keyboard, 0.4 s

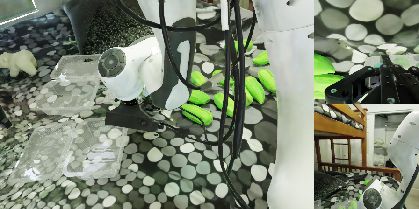R -101 652 694, 9 88 47, -97 -4 25, 1. Camera 724, -7 67 74, 100 10 0

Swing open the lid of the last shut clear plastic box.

> f1 x1
